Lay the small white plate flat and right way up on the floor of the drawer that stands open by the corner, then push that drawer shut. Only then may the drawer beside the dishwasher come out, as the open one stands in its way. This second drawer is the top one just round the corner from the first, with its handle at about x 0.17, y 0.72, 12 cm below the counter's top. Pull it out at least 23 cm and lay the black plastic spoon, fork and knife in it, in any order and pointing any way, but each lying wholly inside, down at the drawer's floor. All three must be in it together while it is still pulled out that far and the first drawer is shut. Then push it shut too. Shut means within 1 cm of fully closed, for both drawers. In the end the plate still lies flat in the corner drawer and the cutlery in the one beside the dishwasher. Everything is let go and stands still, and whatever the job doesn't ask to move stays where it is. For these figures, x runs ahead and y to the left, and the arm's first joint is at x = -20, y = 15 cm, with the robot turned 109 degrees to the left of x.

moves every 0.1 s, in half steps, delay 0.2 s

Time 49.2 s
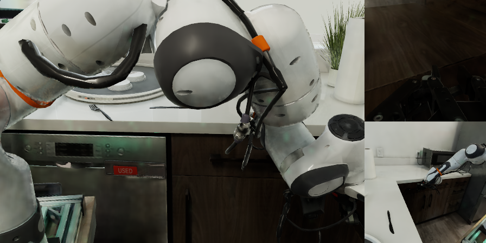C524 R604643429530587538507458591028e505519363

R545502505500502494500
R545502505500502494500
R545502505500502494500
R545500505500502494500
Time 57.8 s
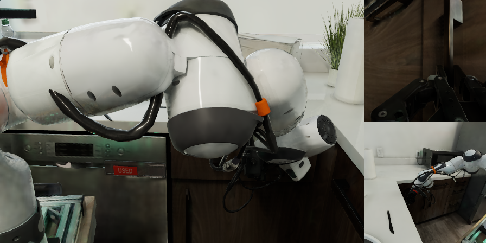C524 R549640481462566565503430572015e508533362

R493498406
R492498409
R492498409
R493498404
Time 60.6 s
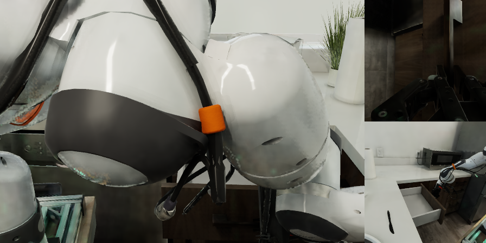C524 R546640415463565566504430571015e493518325

R495496497
R495496497
R495496497
R495496497498500501518
R495496497498500501518
R495496497498500501518
R508494500498502499510
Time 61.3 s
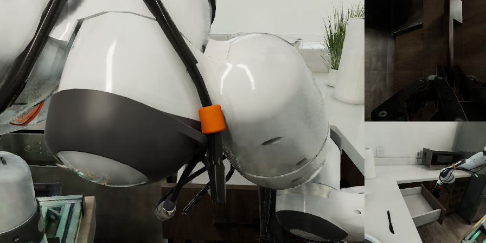C524 R544640415461565566504430571022e493518325

R520492505
R523492506
R517496508
R514500511
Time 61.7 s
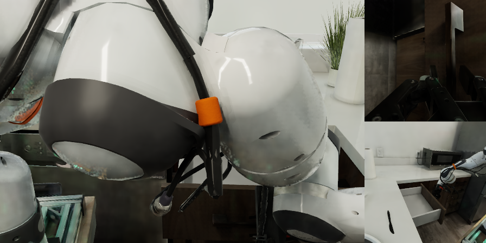C524 R544639414461565565504431572032e492517326

R511504509
R510504507
R509506504
R507506502
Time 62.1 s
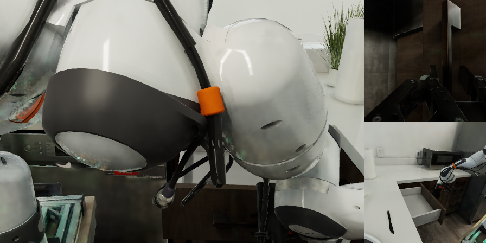C524 R545639415462566565503431572032e492516326

R513496486
R519488472
R526468455
R528450440499500502500
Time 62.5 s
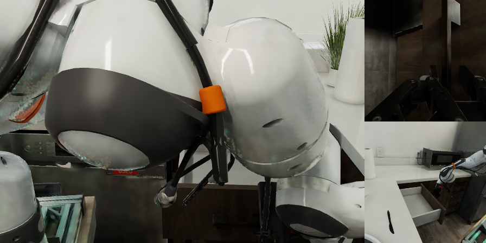C524 R547639414463567565503431573032e492515327

R518410453482498503500
R507374473468498503500
R489348505456498505500
R474338524445498506500
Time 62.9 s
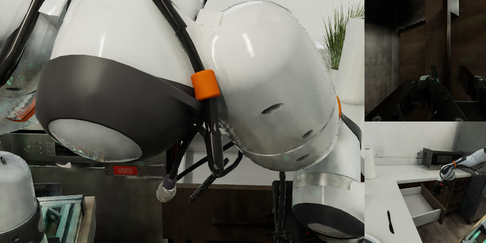C524 R553631408464569563504434575032e490509329

R455370540447498505500
R446406549453498503500
R440438551461500503500
R449468525474502503500
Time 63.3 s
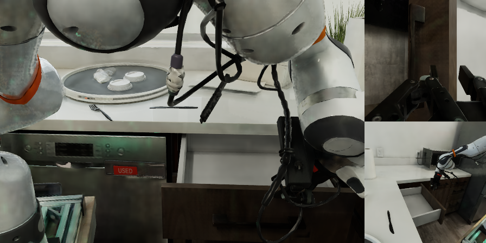C524 R553609417464581546503451587032e485493341

R452486529480502504500
R454494536484504503500
R452498556486504502500
R462498547488504501500
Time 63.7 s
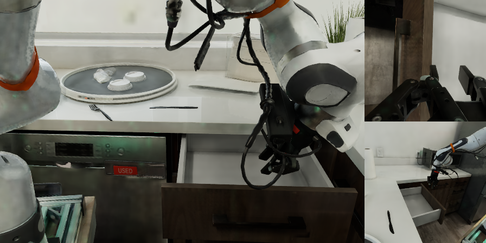C524 R548604424463585538502460592032e481485351

R461496553487504500500
R462494555487504498500
R458494564486504496500
R464496548489504497500
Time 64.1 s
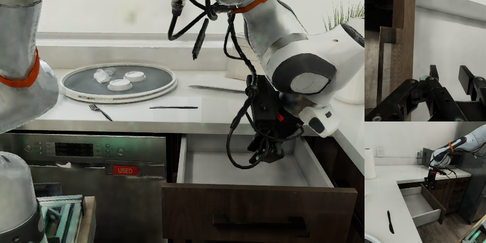C524 R542603436463587534502465593032e481483357

R463496551487504498500
R463496552487504498500
R462496561486504496500
R469498544487504498500
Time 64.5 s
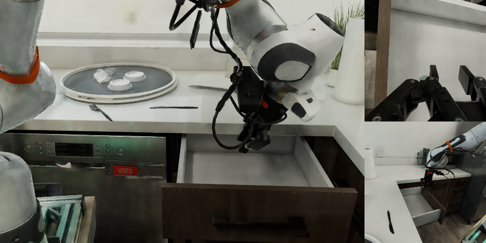C524 R538602447464588530502468595032e480482362

R470498546486504496500
R472498548484504496500
R471500558484504494500
R481502541486502496500
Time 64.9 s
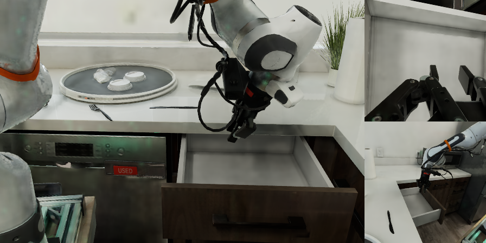C524 R532600458465589528502471596032e479481368

R482500545486502494500
R485500548484502494500
R481500558481502493500
R488502543484502494500
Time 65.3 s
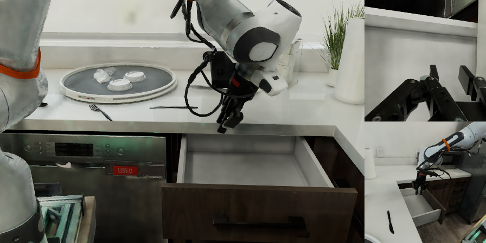C524 R527599467466591525502474597032e479481373

R483504549484502496500
R484504551484502496500
R482506559484502496500
R486508544485502500500
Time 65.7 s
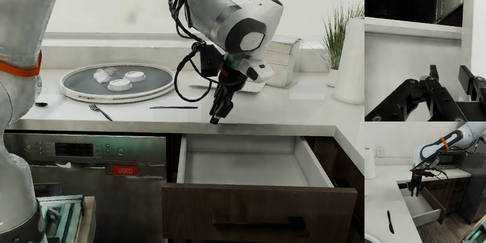C524 R523598478469593521502479598032e478481379

R485510548485502500500
R484510553484502501500
R483510563483502499500
R487514550485500500500
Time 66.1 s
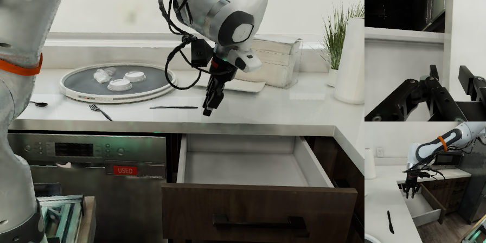C524 R518596489471594517502483599032e478483386

R486514552485500500500
R487514556484502501500
R488514564483502499500
R494516550485502498500
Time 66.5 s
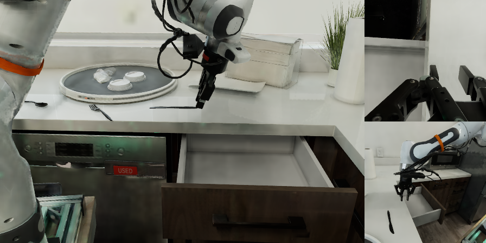C524 R513595500472595513501487599032e479486393

R490516553485502498500
R494518550483504499500
R496518549483504499500
R497520547485504498500
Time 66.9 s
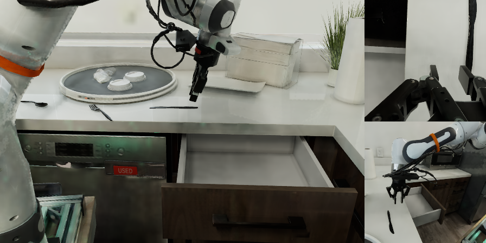C524 R509594509472596509501490600032e479489400

R505522530487504500500
R508524521487504500500
R512524513487504500500
R514524511487504498500
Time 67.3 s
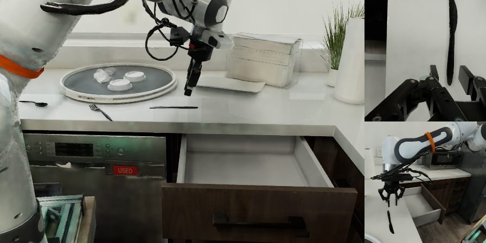C524 R505593518473596506501493600032e479494407

R513524509487504498500
R512524505489504497500
R511524503489502497500
R513524500489502497500
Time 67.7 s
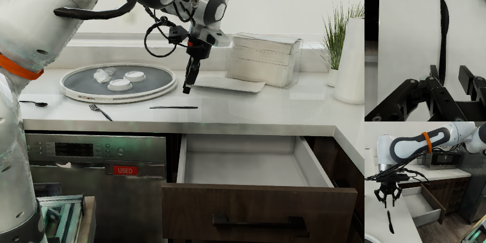C524 R504592522473596505501495600032e478496410

R515524500489504497500
R517526495489504499500
R518528491489504499500
R521528486489504499500
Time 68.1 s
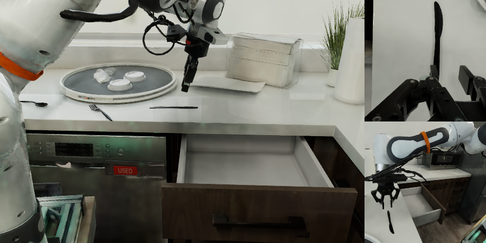C524 R503592525473596504501496600032e478498412

R520528484489504499500
R520528482489504497500
R518526482489504497500
R515524487493502498500
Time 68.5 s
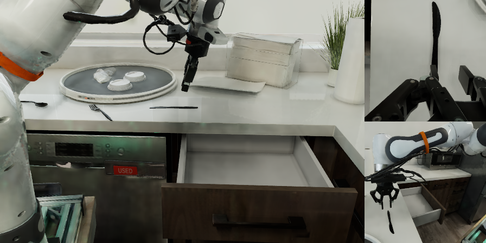C524 R504592525473596504501496600032e478499413

R508516493
R505508496
hold
R499496498
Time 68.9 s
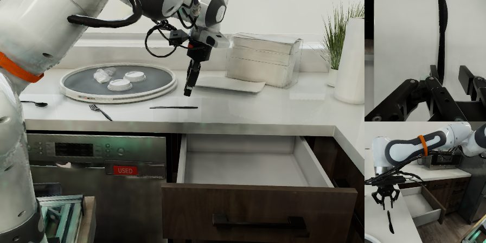C524 R506596523474597500502500600032e479501414

R498494499
R498496499
R498496499
R498496499
R498496499
R498496499
R497496497
R499496496
R499498496
R499500496
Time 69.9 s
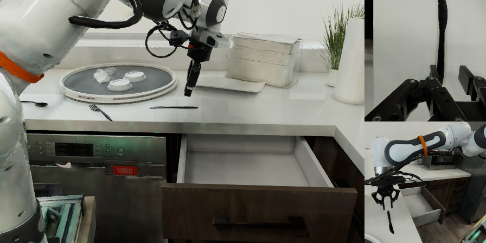C524 R506595523474597501502500600032e479501414

R499500496
R499502496
R499502496
R499502496
R476514495
R455524495
R456524498
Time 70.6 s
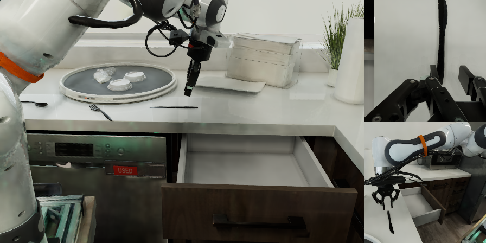C524 R506595523474597500502500600032e479501414

R459530502
R468534503
R474534505
R479532506
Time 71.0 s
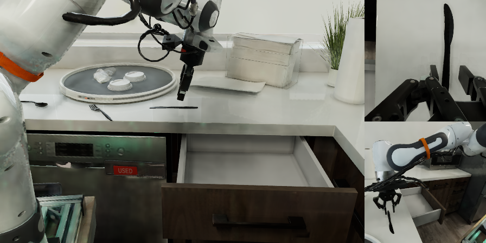C524 R499600522474596499500502600032e478500414

R483528507
R490520509
R496518509
R501518510
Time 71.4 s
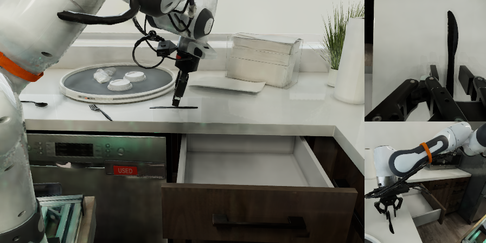C524 R495604521473596499500502600032e478499413

R505520511
R505524511
R506524513
R504520515
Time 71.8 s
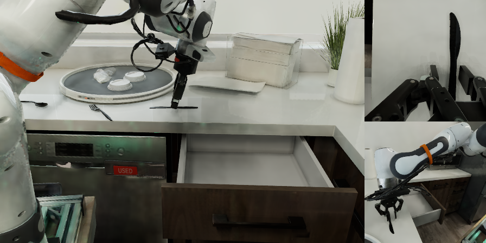C524 R495606521473596499501502600032e478499413

R505516517
R505514517
R505514517
R505514517504502499468
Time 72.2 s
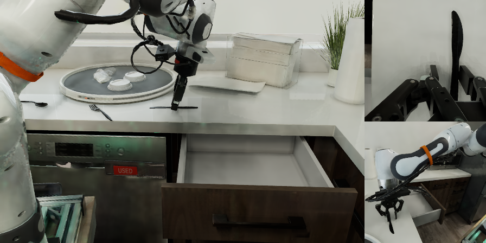C524 R495607520473596499501502600032e478500413

R505514517504502499468
R503512516502502499470
R503510510500502500480
R501510504498502501489
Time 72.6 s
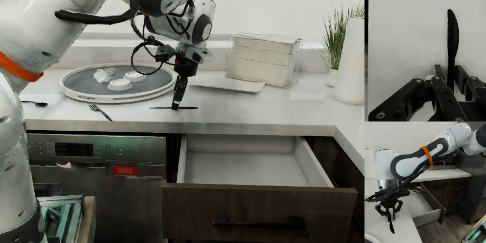C524 R495607522474597500501500600011e478500414

R502510501498502501491
R502510501498500501491
R502510501499500502491
R502510501
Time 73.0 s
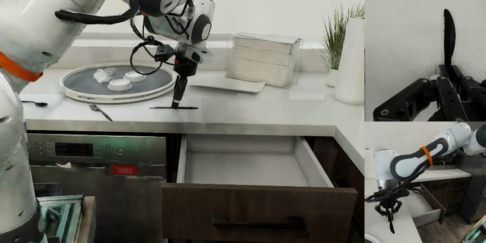C524 R495607522475597500502500600009e478500414

R502510501
R502510501
R502510501
R502510501
R502510501
R502510501
R502510501
R502510501
R502510501
R502510501
R502510501
R512484499
R520458498
R541434469
R556412442499500502491
R556422415501500502491
R549438398501500504491
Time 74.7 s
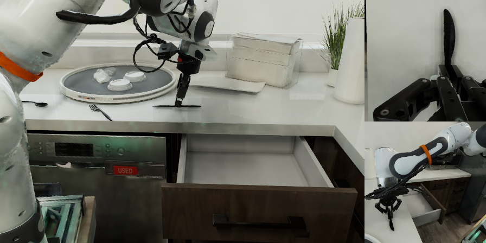C524 R500603521476597500504501600009e478498412

R534460388
R511474409
R504480413501498504491
R506482415503500503491
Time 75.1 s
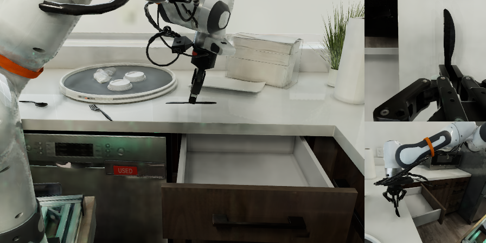C524 R511598508476597500505501600009e479493405

R512482407
R509480422
R511480418503500503491
R513480415
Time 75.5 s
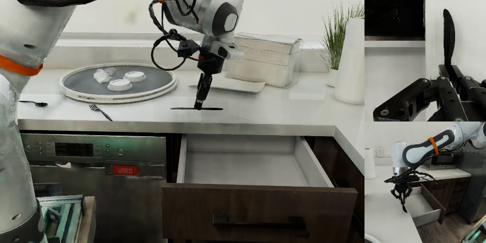C524 R515599497475597500507502600009e478488399

R517482408
R512482426
R512482421504500501491
R514482419
